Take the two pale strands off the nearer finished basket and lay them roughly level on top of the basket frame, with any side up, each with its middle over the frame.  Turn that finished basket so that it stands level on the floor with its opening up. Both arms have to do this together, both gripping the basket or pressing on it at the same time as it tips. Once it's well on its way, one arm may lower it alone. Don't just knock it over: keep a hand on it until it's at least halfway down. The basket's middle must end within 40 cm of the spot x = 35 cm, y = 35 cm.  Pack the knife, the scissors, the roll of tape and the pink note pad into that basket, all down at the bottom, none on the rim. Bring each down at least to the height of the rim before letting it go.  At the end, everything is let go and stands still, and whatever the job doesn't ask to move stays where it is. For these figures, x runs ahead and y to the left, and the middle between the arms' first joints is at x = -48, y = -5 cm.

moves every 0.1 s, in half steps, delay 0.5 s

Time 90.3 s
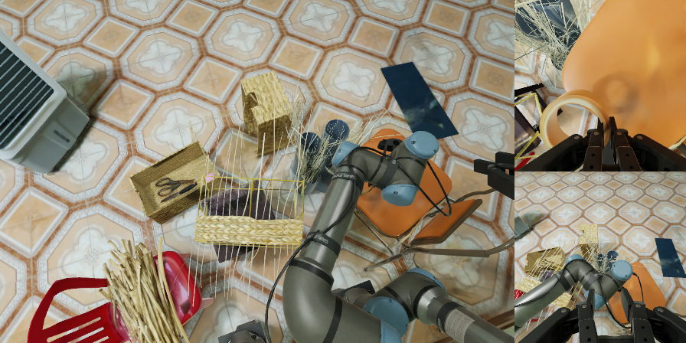C570 R605605292481580557595500531040 L610732323500600500598500480010

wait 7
L483498496500502500490
L465494491500504500490
L424488483502508499490
L396482480502510499490
L365478480504514499490
L355478488504516499490
L346480498507516498490
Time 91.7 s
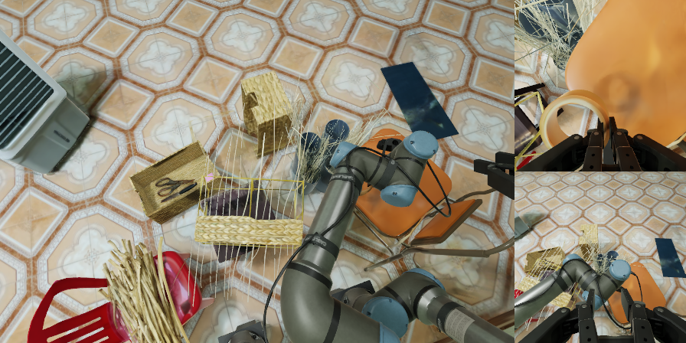C570 R605605292481580557595500531040 L607731322500600500598500478010

L343482508505516497490
L346486521504516499490
L348490531504516499490
L352494545504516499490
L354494554505516497490
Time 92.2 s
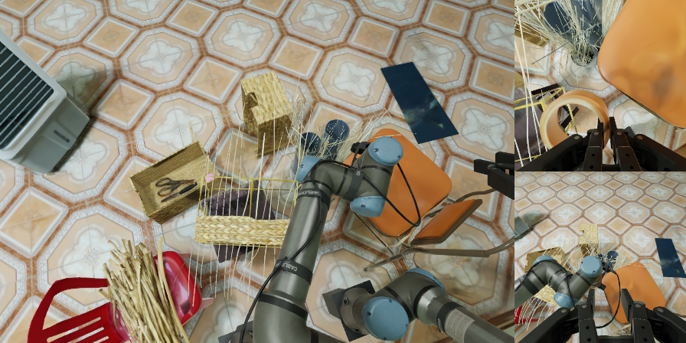C570 R605605292481580557595500531040 L578726319501600503595500468010

L358498563504516499490
L361500568504516499490
L361502574504516499490
L361502576505516497490
L361502576505514497490
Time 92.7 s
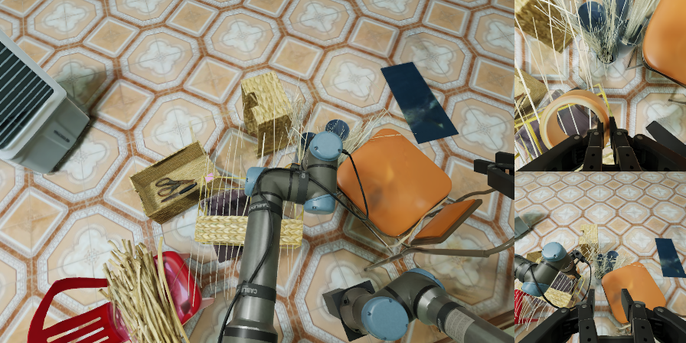C570 R605605292481580557595500531040 L546724325503600507590500457010

L361502574504514499490
L361504574504514499490
L364504573504516499490
L362512572503516497490
L362518572503516497490
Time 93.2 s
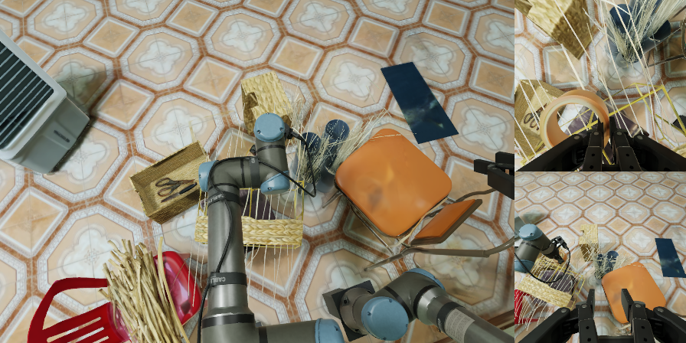C570 R605605292481580557595500531040 L511723343505599511584501445010

L363542566505516497490
L367558559504518499490
L379586548504518499490
L387600539504518499490
L403624525505516497490
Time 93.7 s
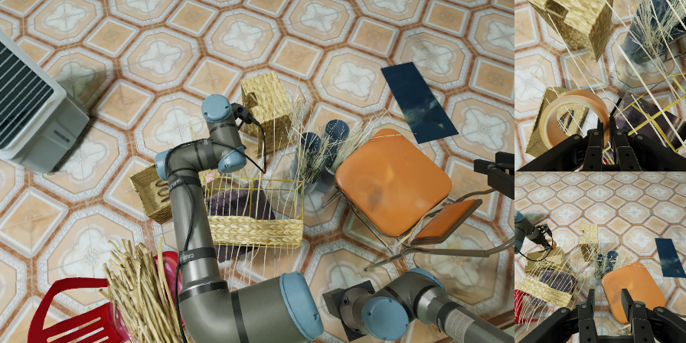C570 R605605292481580557595500531040 L482724358507599513577503437010

L413632517505516497490
L425642510505516497490
L428644508504516499490
L430646507502516499490
L430646507503516497490
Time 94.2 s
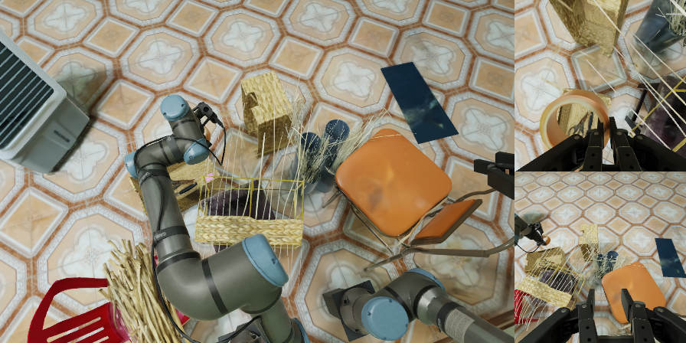C570 R605605292481580557595500531040 L451743370511598516567505426010

L434648506505516497490
L438648507505514497490
L455654507502510499490
L466658510502508499490
L485662509
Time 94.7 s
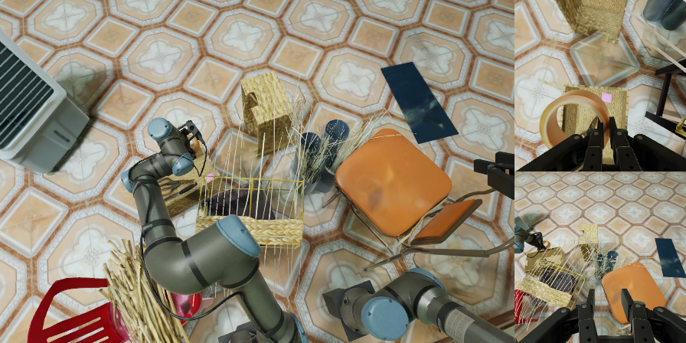C570 R605605292481580557595500531040 L436771372514597518558507419010

L496662509
L506662510
L510662511
L512656509
L513652507
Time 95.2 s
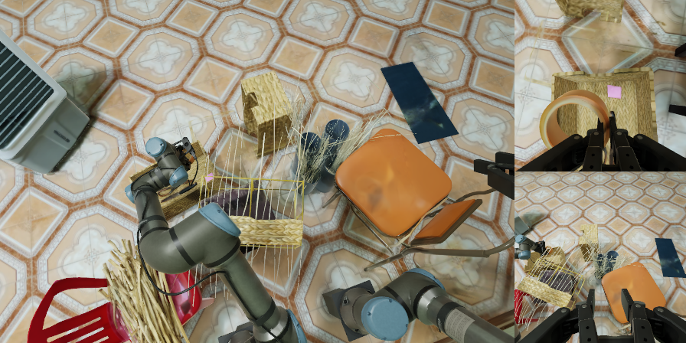C570 R605605292481580557595500531040 L424805374516597520551509414010

L513622507
L511600507
L511568507
L511558507
L509534504
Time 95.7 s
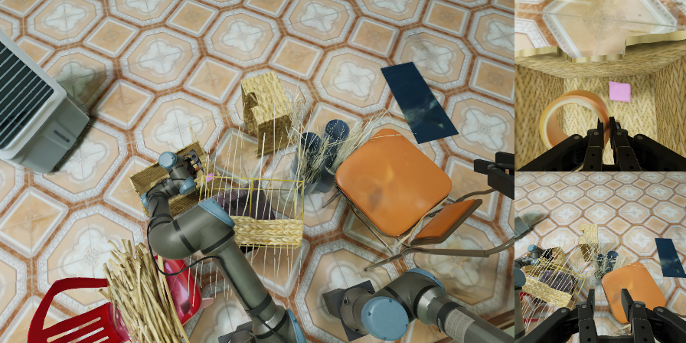C570 R605605292481580557595500531040 L425844376517597520550509414010

L506518501
L502506499
L502506499
L502506499
L502506499
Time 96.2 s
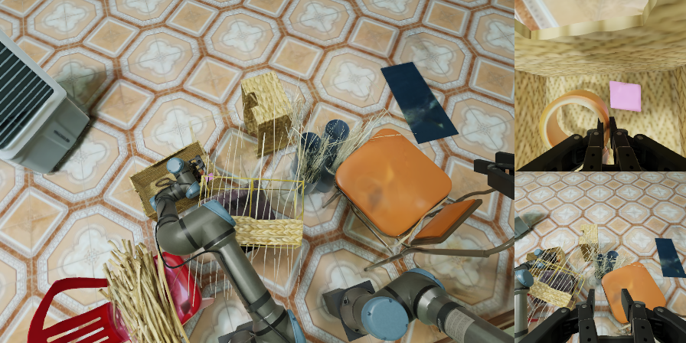C570 R605605292481580557595500531040 L427859378517597520550509414010

L502504499
hold
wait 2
L500500500500500500524
L500500500500500500524
L499482498500500500524
